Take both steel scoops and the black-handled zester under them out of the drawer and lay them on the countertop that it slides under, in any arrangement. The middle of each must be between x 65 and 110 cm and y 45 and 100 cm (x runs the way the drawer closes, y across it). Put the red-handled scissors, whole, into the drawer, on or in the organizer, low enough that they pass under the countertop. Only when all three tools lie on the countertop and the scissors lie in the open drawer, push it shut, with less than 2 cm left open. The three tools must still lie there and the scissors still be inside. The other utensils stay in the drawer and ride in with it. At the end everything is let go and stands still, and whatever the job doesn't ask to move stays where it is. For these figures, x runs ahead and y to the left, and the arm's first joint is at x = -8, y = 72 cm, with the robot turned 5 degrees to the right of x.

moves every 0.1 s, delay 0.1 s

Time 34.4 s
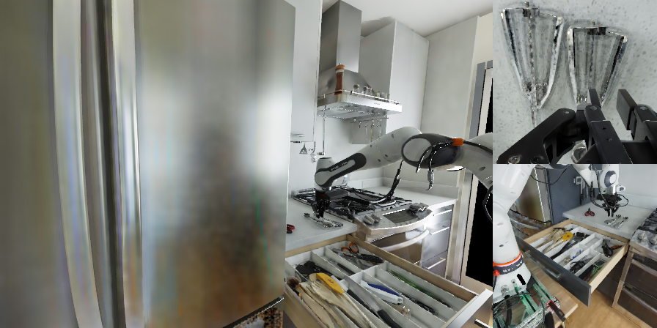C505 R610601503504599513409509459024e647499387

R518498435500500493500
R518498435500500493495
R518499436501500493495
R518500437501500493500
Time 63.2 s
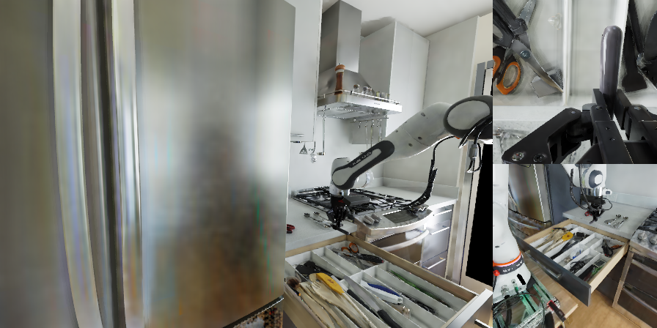C505 R612600471498600500409498458015e654483371

R477507550
R479506550
R479505551501501497490
R478505552501501497490
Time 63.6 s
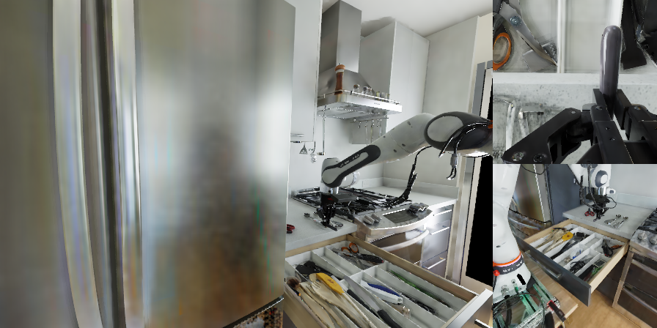C505 R604601483497600500410497457015e652491381

R478505551501501497490
R485505539501501497490
R488508536501502497490
R490510532501502497490
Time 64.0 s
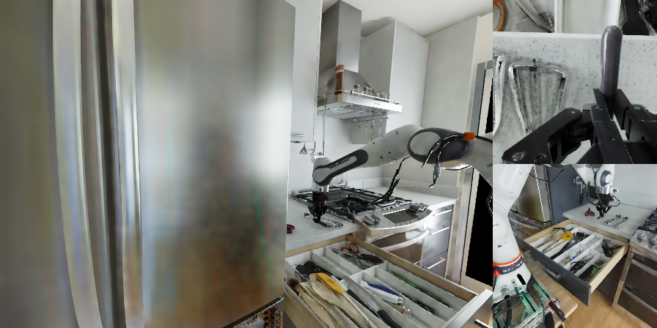C505 R598602494497600500410497457015e648501389

R491510531502502497490
R492510529502501497490
R495507522502501497490
R498508517501501496490
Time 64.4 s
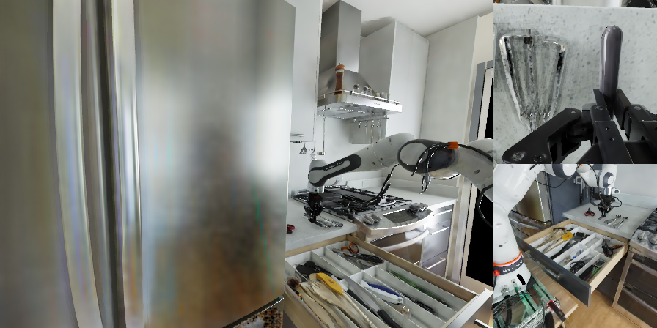C505 R595605500496600500410496457015e646509393

R500508512501501496490
R501509510501501496490
R502509509502501496490
R502509508502501496490
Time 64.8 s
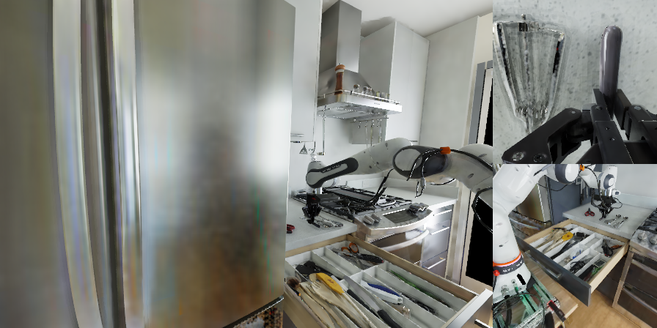C505 R594608502496600499410497457015e645513395

R503507508502501497490
R503506508502501497490
R503506507502501497490
R503504507502501497490
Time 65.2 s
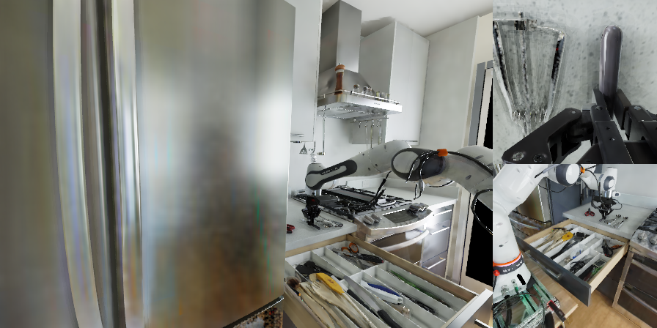C505 R594610502497600499410496457015e644514396

R503502507502501497490
R502500507503501497516
R502500506503501497516
R502500506503501497516
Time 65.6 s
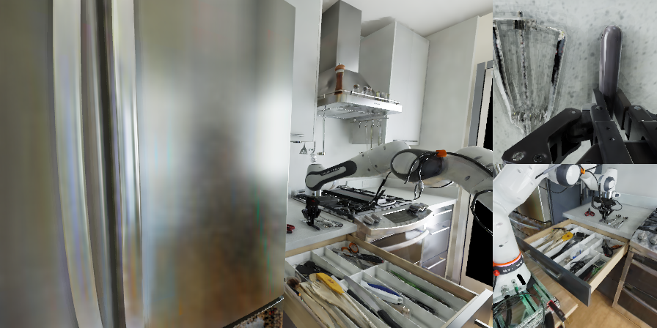C505 R594611502497600499410496457023e644515396

R503500506503501497508
R502500506502501497500
R501500504
R500501503
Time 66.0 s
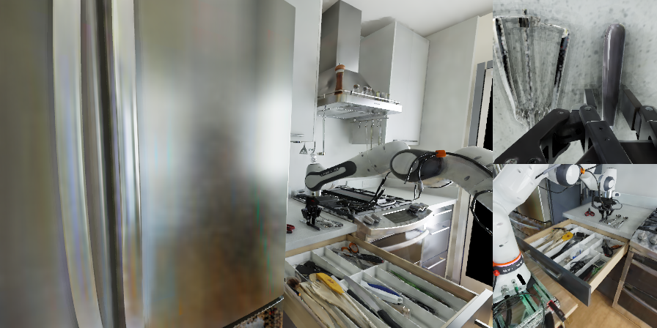C505 R595611503499600501409500458031e644515396

hold
hold
hold
hold
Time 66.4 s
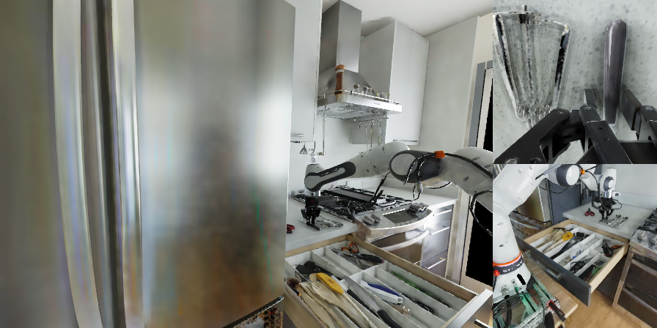C505 R595611504500600501409500458031e643516397

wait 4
R500494499
R500488499
R497474498500499501500
R495461496500497501500
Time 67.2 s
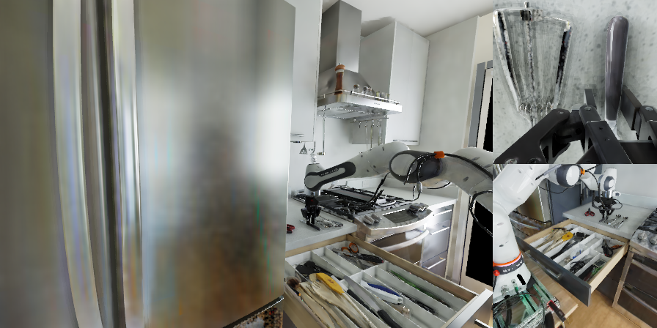C505 R595609505499600502409500458031e643515396

R482458491500492502500
R471460487501486503500
R461470483502481504505
R456481482502479504505
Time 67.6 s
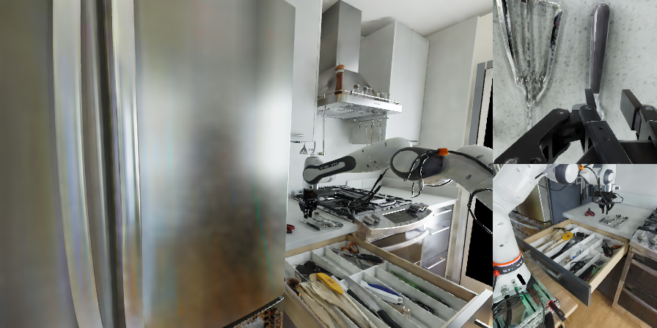C505 R588599505497600505413500451032e642513395

R467489484501483503500
R467492486502482503500
R465492489503480504500
R471492492503483504500
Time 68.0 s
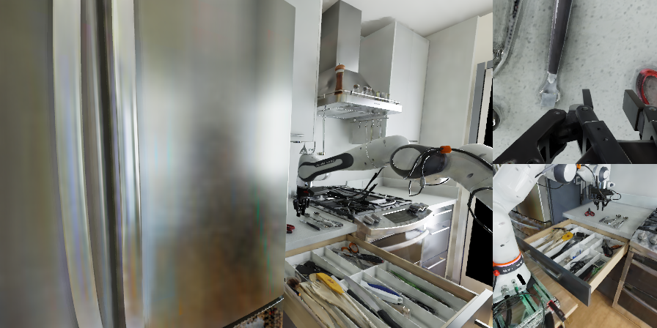C505 R576596501493600505423498437036e639512393

R466492492504482504505
R462492492505481505505
R468493494504484504500
R464494494505482505500
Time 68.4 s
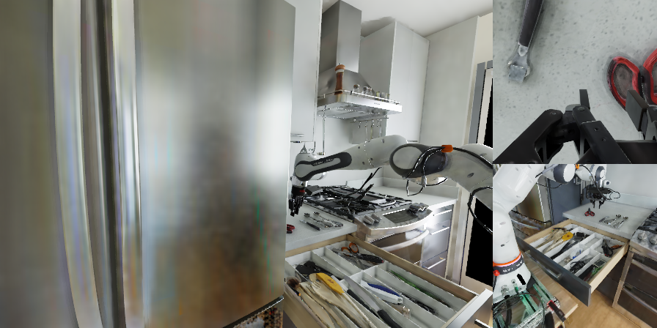C505 R566594498489599506434497425041e637512393

R462494495505481505500
R466495496504483505500
R467496497504485504505
R470496499504486504505
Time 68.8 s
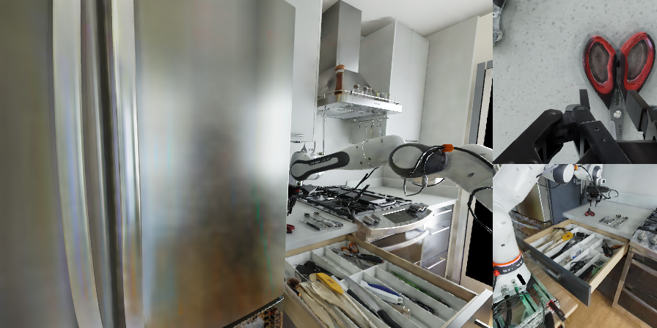C505 R557593495485599507446498416042e635513392

R472496500504487504500
R475497500503488504500
R479497501503490504500
R482497502503491504500
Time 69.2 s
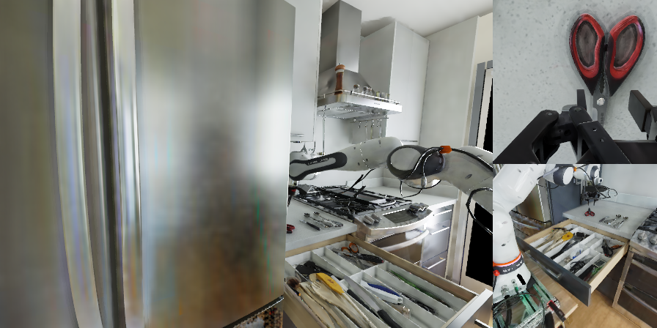C505 R551592494483598507454499411046e633514392

R484497502503492504500
R484497502502493503500
R484497501502493503500
R484497501502493503500
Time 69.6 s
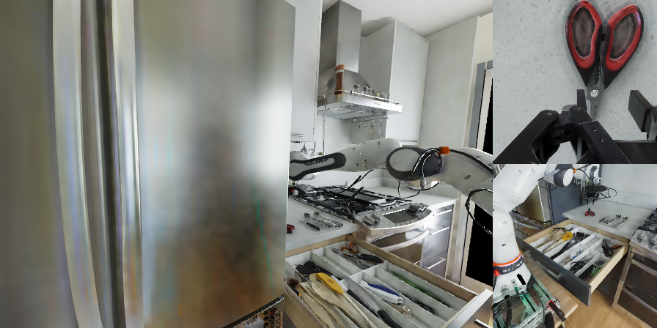C505 R548592494481598508459499409046e632516392

R486498500502494503500
R490498501502495502500
R493498501501496502500
R494497502501497502500
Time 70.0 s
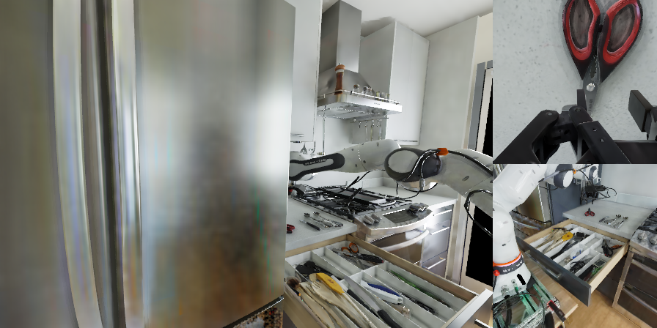C505 R546592494480598508461500408046e631517393

R494497501501497502500
R494498501501497502500
R495498500501497502500
R497499501
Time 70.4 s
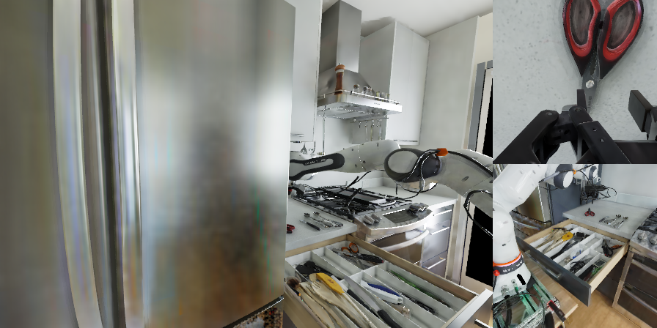C505 R544591494479597508463500407046e631517393

hold
hold
hold
hold
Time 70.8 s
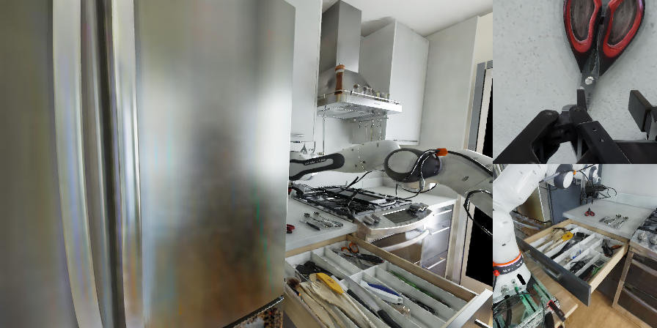C505 R544591494478597508464500407046e631517393

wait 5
R499505500500501500500
R498509502500502500500
R493521506501505501500
R488532510501507502500
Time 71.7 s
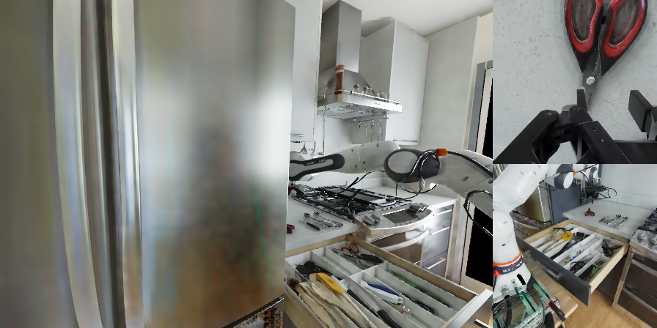C505 R544593495477597509464500407046e631519393

R484541513501509503500
R482546515502510503500
R486535514502508502500
R488526512502506501500
